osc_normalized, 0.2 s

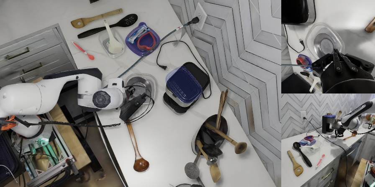R 494 -157 50, 41 11 -91, -89 -15 -42, 3. Camera 322 -525 1366, 16 25 -95, 84 -54 0

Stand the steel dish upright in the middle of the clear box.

[0.000, 0.002, 0.000, 0.007, 0.000, 0.011, 1.00]
